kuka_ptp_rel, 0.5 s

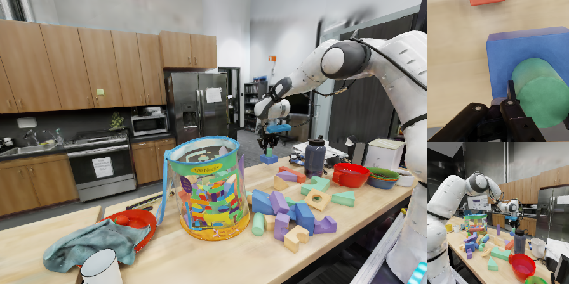R joints -13 31 -4 -96 3 127 -1, 648 -199 115, -1 0 -100, 31 95 -1, 35. Camera 16 621 469, 80 -54 -27, -57 -82 -6

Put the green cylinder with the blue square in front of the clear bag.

PTP_REL {A1 3.61, A2 -16.14, A3 0.34, A4 -13.38, A5 -1.60, A6 -2.66, A7 6.32}
GRIP(0.1)
